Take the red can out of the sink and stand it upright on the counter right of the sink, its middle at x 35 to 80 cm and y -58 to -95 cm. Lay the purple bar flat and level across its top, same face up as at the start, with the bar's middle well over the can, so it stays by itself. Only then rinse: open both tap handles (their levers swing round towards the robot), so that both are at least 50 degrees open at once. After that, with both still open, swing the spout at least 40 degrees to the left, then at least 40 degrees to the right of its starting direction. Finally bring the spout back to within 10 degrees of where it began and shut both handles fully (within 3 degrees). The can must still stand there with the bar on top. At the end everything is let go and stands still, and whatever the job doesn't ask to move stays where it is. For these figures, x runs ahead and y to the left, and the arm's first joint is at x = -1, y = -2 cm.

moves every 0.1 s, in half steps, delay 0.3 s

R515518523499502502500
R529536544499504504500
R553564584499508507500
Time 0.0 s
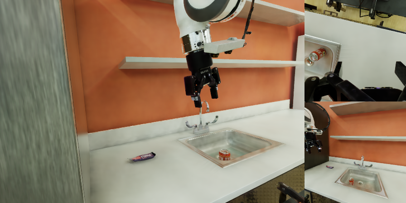C507 R545520371520598508421521442084e613429281

R573586613498508509500
R587600631497510510500
R590608637497510510500
R588610640497510510500
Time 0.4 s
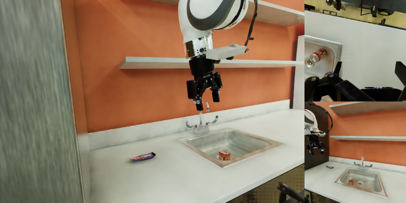C507 R549525377518598507419518445084e612428283

R586610639495508509500
R585610640495508509500
R584608644495508509500
R583606652498508509500
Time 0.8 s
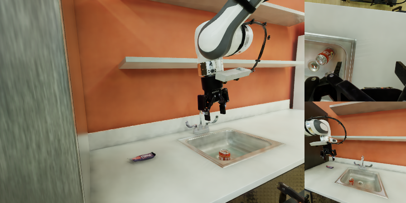C507 R563541396512599504414512450084e606425297

R582606656498508509500
R581608655495510509500
R579608654497510510500
R566596638498508509500
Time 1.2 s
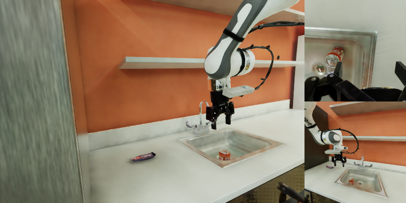C507 R577556414506600502411507456084e601424318

R554582621498506509500
R532552585
R513526557
R502506535
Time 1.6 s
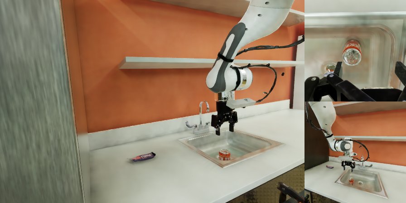C507 R589571432502600500408502461084e598430341

R497496523
R496492517
R497494513
R499498507
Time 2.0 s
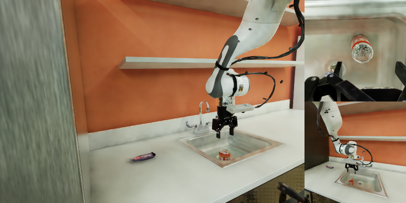C507 R592577439501600499407500463084e598435350

hold
hold
R501504498
hold
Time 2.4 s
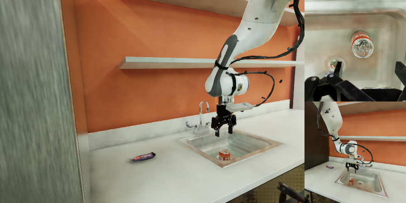C507 R591576441500600500408500462084e598435350

hold
hold
hold
hold
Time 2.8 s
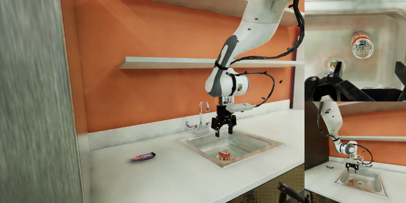C507 R592576440500600500408500462084e597435351

hold
R500530500
R500560500
R500596500
R500620500
R500620500
R500610503
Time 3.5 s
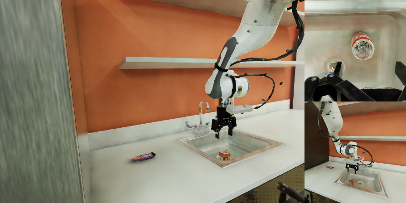C507 R592580440499600500408499462084e597437353

R501594508
R500584510
R500554510
R500530510
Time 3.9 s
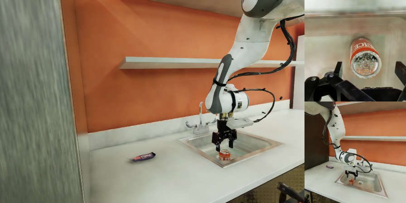C507 R592597439500600499408499462084e596445363

R500510510
R499498507
R499496504
R499496502
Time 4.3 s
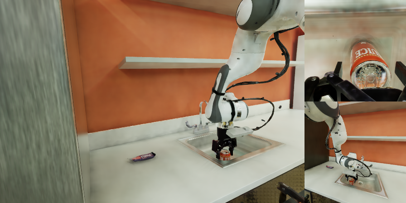C507 R592606439500600499407499462084e596450369

hold
hold
hold
hold
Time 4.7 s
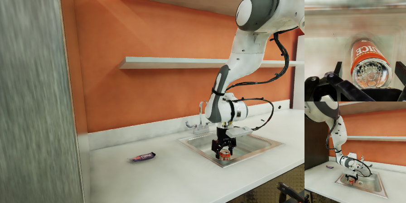C507 R592606440500600500408499462084e596451369

hold
R500498497501500498460
R500498497501500498460
R500498497498500499460
R501498496498500499460
R501470496498500499460
R501442496498502499460
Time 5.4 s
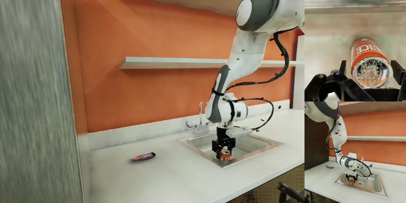C507 R592606441499600500408500462066e596451369

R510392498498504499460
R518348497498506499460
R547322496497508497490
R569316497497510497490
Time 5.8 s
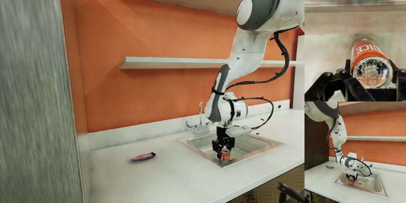C507 R591604442499600501408500462057e596449367

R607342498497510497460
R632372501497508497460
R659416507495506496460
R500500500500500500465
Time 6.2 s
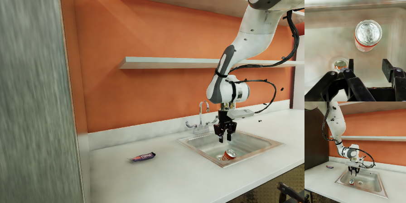C507 R597581446499600502406499465044e598439357

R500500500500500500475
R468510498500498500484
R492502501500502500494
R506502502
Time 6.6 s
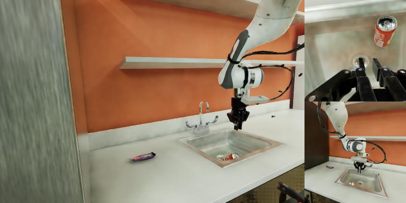C507 R612568446499600503405500468011e603434349

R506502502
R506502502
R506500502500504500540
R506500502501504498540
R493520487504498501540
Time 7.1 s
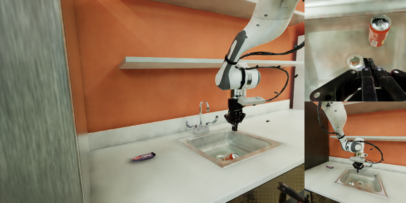C507 R608569446498600503406499466001e602434349

R477540471509490502540
R458566451510480503540
R443582436512472504540
R446586439512472504540
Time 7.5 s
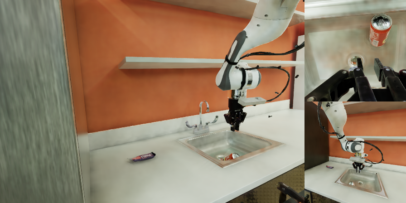C507 R609570446498600504405500467026e602434349

R457586448512474504535
R476580466509482502526
R489576481504488501517
R498574493502490501508
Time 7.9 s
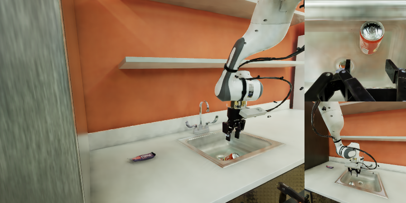C507 R601581438495599510409500459062e601435351

R499574502502492501500
R499576504500494500500
R497578507500494500500
R494578511502494501500
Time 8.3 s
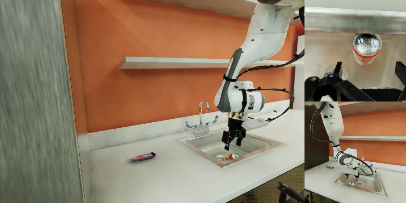C507 R599592434494599512411501455084e602439356

R493578515502494501500
R495558516500494503500
R495538516500494503500
R493520518500494503500
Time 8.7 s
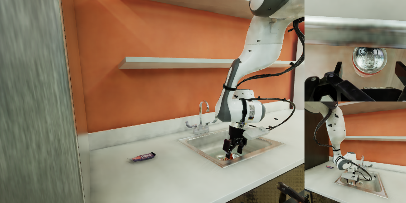C507 R600602432495599512411501455084e603444363

R495508516502494501500
R493504515502494501500
R493504512502494501500
R495506509
